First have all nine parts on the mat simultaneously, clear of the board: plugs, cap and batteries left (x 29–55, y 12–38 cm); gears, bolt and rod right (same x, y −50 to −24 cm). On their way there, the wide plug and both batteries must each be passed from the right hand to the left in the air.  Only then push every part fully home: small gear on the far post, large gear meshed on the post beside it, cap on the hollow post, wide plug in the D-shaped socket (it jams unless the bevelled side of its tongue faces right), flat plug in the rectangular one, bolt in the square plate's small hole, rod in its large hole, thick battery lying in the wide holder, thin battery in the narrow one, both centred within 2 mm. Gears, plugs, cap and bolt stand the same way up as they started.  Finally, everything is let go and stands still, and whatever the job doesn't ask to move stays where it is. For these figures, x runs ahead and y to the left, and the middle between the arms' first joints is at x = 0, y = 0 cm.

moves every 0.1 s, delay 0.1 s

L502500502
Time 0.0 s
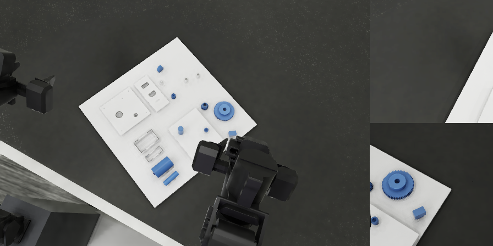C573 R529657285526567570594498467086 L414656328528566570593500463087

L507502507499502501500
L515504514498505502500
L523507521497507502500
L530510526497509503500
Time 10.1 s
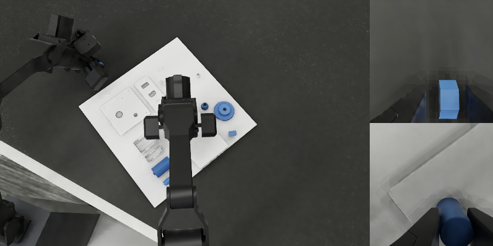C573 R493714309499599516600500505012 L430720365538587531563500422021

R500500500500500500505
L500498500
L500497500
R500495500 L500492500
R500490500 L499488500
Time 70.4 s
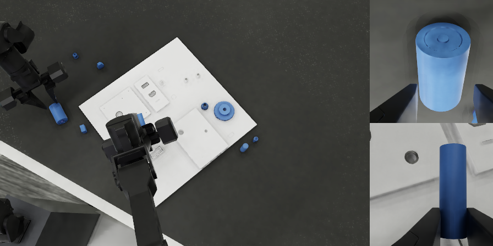C573 R468705309497576565593478530011 L401711327527589464586495551030

L558491511508506499500
L584485509511509498500
L600481501511510497500
L605479489510510495500
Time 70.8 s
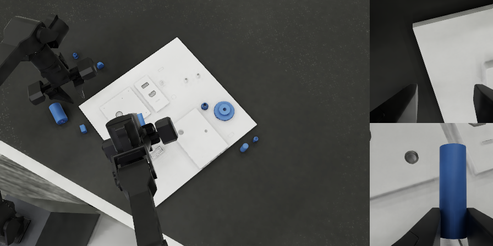C573 R468705309497576565593478530011 L431706330525593473591487540030

L597479478508509493500
L578481474506508493500
L549487481504505496500
L519495492
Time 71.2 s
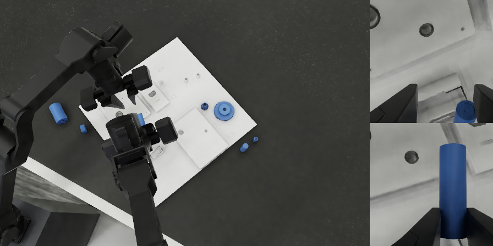C573 R468705309497576565593478530011 L463699321529593478593477528030

L503499499
hold
hold
hold
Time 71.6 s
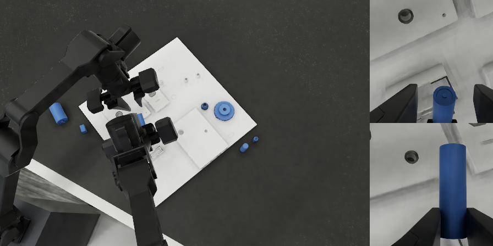C573 R468705309497576564593478530011 L463699321529593478593478528030

hold
L501502498
L502504497
L503505496500499499500
L502503498
L501503498
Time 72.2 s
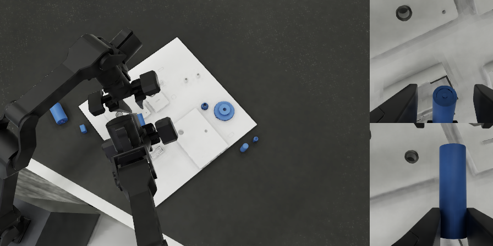C573 R468705308497576564593478530011 L464701320530593479593477529030

L502502497
L502503496
L502503496
L502503497
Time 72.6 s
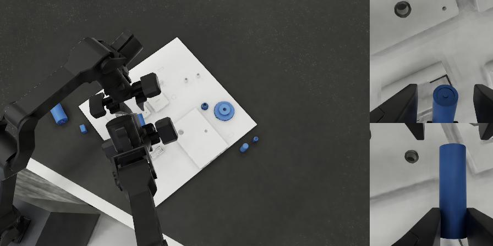C573 R468705308497576564593478530011 L465702318530593479593477529030

L502502497
L501501497
L502502497
L502502496
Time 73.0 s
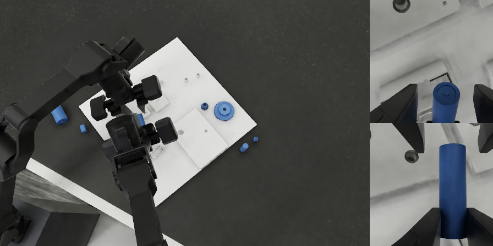C573 R468705308497576564593478530011 L465702317530593479593477529030

L502502496
L502502497
L502502497
L501501498
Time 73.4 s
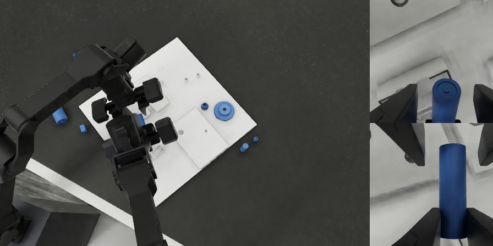C573 R468705308497576564593478530011 L466703316530593479593477529030

L500501499499500500478
L500500500499500500478
L500500500500500500491
hold
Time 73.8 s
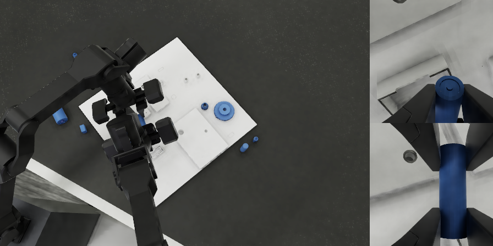C573 R468705309497576564593478530011 L466703315530593478593477529012

hold
hold
L500500500500500500505
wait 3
R500499500500500500517
